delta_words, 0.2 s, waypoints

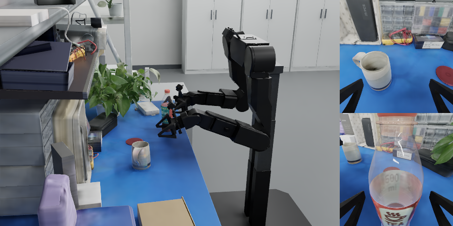R -8 670 1906, -79 17 -59, -60 -1 80, 99. L -46 649 1560, -93 34 -11, -12 -2 99, 99. Camera 795, 0 34 94, 100 0 0

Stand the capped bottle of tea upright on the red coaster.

R left 10 down 3 near 9 tipaway 0 close 2 L close 1
